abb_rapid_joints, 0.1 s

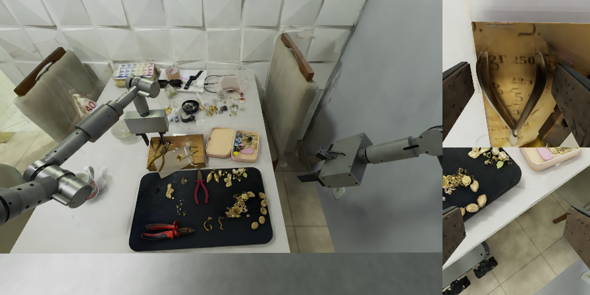R joints 93 -87 -78 -118 51 89 -34, 439 -266 170, 33 47 -82, 82 -57 0, 78. L joints 33 105 -91 -42 -14 90 -30, 678 291 19, 0 0 -100, 8 -100 0, 60. Torso joints 264. Base. Head 0 52. Camera 85 1 720, 62 0 -78, 0 -100 -1
T_ROB_R: MoveAbsJ [93.0,-87.5,-78.4,-117.7,51.3,88.8,-34.2], vmax, fine, tool0;
T_ROB_R: g_MoveTo 78.0;
T_ROB_L: MoveAbsJ [32.7,104.7,-90.6,-42.1,-13.6,90.2,-29.6], vmax, fine, tool0;
T_ROB_L: g_MoveTo 59.6;
Set_torso [263.8];
Set_base [0.0,0.0,0.0];
Set_head [0.0,51.5];

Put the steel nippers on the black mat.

T_ROB_L: g_MoveTo 54.3;
